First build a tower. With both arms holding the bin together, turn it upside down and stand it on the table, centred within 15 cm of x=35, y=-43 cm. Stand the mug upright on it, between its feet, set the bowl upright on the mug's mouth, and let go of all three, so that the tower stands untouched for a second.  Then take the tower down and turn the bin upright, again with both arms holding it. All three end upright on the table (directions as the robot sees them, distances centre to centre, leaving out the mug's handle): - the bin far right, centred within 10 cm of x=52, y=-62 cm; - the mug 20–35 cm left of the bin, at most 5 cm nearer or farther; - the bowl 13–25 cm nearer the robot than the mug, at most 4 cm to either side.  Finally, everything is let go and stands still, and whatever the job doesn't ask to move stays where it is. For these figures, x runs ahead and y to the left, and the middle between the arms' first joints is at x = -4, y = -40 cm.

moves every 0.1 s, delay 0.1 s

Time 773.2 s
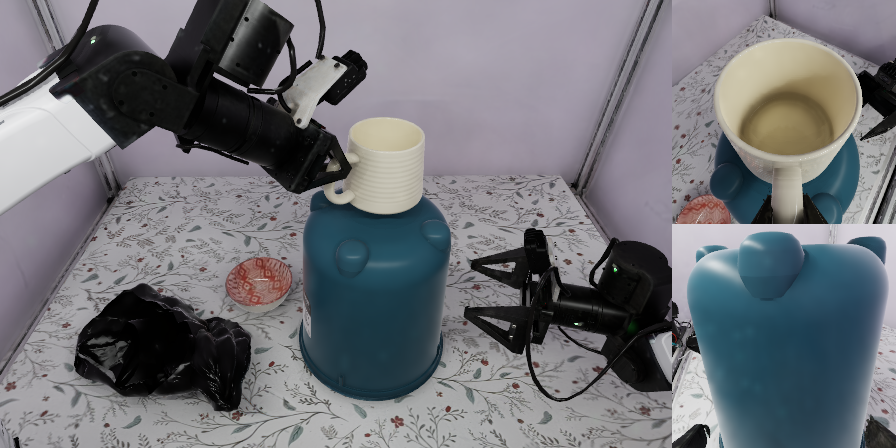C540 R544620361405504531531501595094 L500572363563562547559500419016

hold
L501503501
L500504501
L501504500
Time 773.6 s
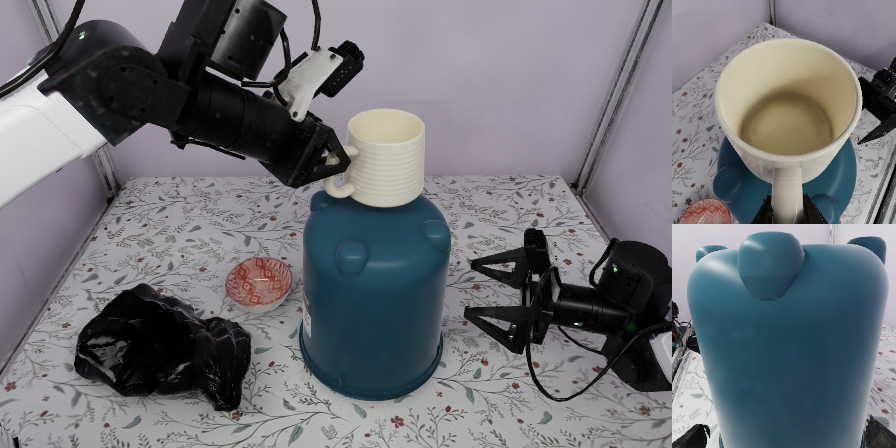C540 R544620361405504531531501595094 L500570363564561547559500419016

L501504500
L501504500
L500504501
L500504501
L500504501
L501504500
L501504500
L500504500
L486500505500499500490
L472496508500497498490
L472495507
L466491515502496497490
L468488520503498496490
L466494525502498496490
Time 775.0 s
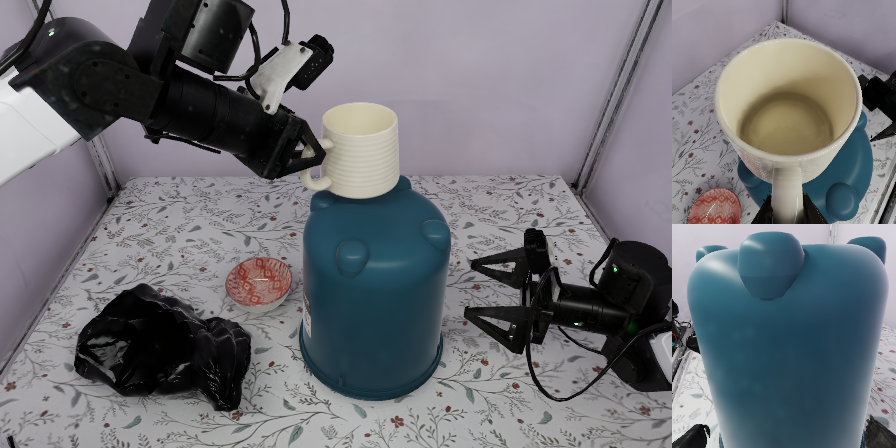C540 R544620361405504531531501595094 L492569367563560550563498423016

L476499519
L479503520
L482504521502502498490
L478505525503503497490
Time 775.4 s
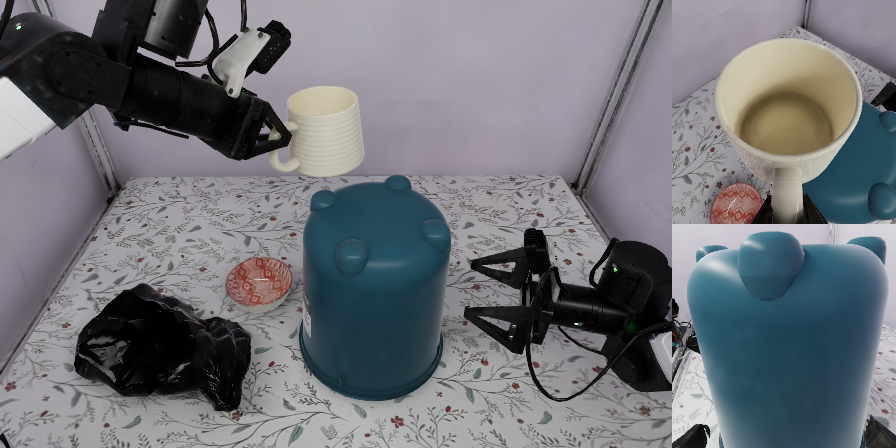C540 R544620361405504531531501595094 L482569375561559554568497427016

L481503521503502498490
L481505521504502498490
L485507520504503497490
L484513524503504497490
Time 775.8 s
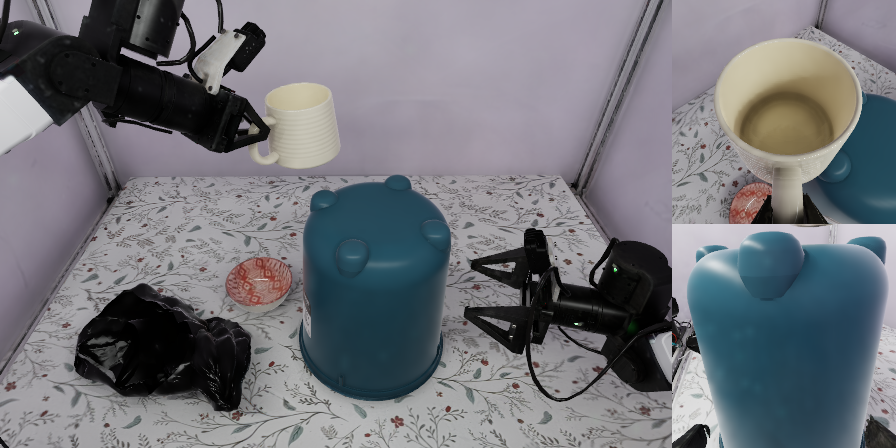C540 R544620361405504531531501595094 L474572384559558556570496429016

L487510518502504498490
L487513519503503498490
L491519519503504498490
L491530522502505498490
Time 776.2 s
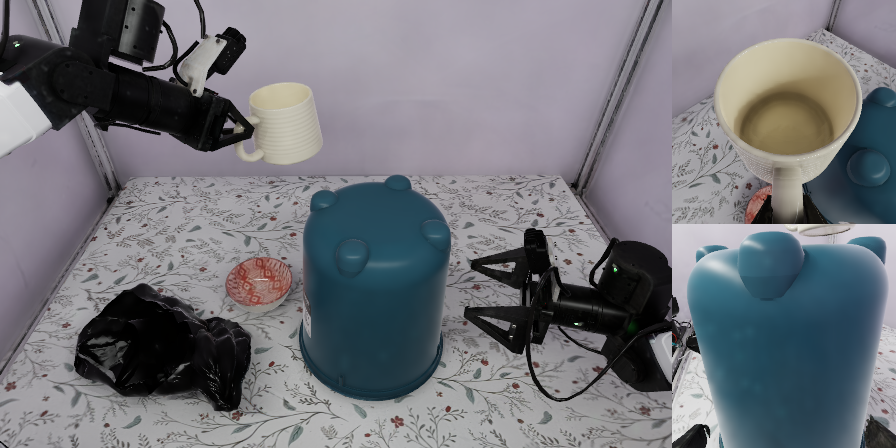C540 R544620361405504531531501595094 L468576392559556558572496431016

L493523515502505499490
L493522517503504499490
L496524518503505498490
L495533521502505498490
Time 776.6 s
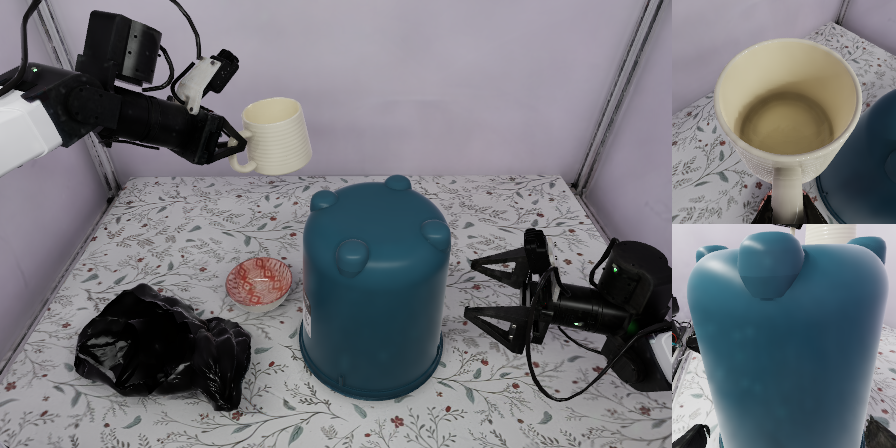C540 R544620361405504531531501595094 L463584397558556559573496431016

L496530516501505499490
L496534517501504500490
L498538518500505500490
L498546520500506500490
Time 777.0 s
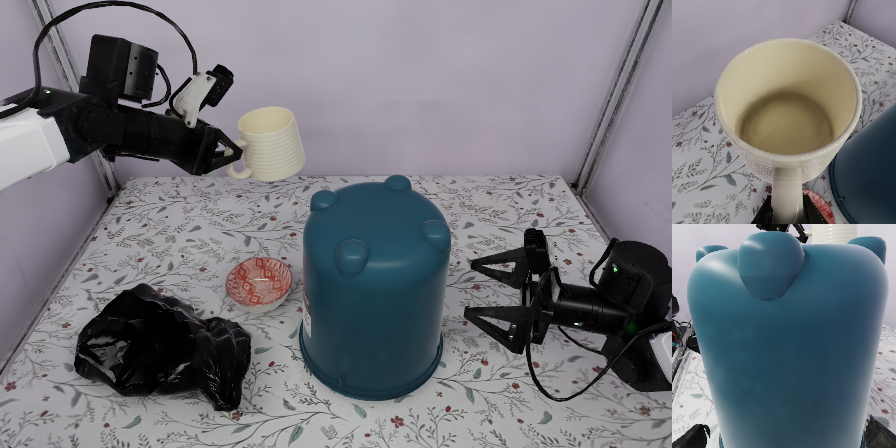C540 R544620361405504531531501595094 L460591402558555560573497432016

L498541516499505500490
L497544515498505501490
L498543514499506501490
L498545516500506501490
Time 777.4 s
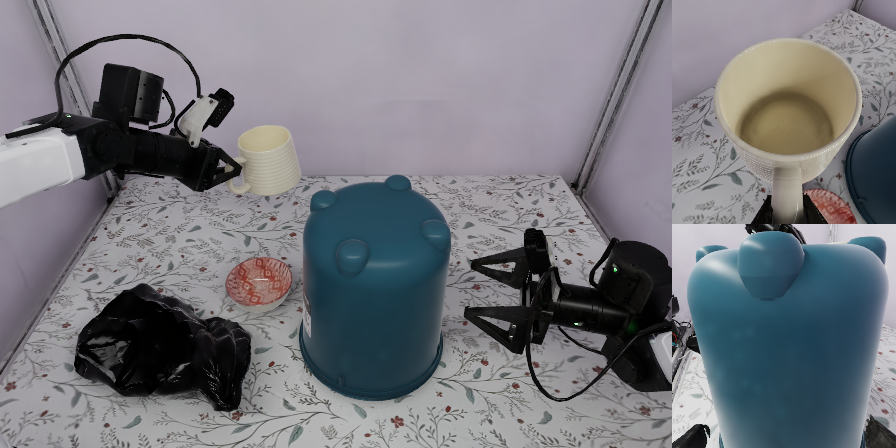C540 R544620361405504531531501595094 L457601407558556559573497432016

L499540512499506501490
L498544512498506501490
L498545511498506501490
L497549513499506501490
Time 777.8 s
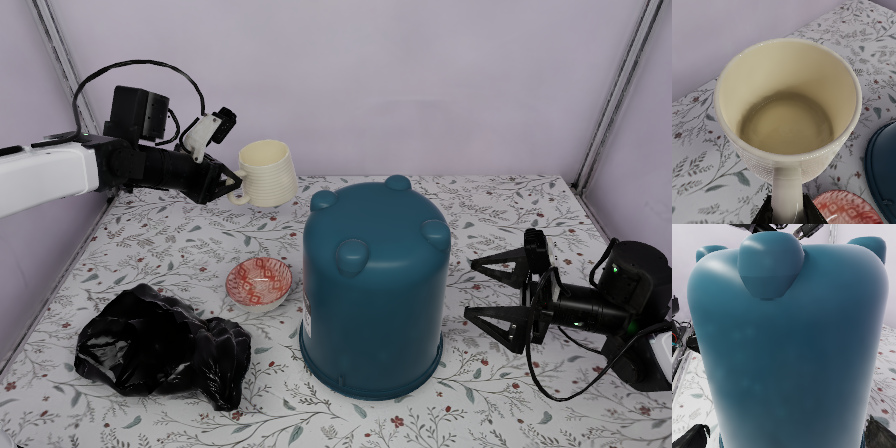C540 R544620361405504531531501595094 L455611412557557559573498431016

L498543508498506501490
L497546507497506501490
L498546507497507501490
L498547508498507501490
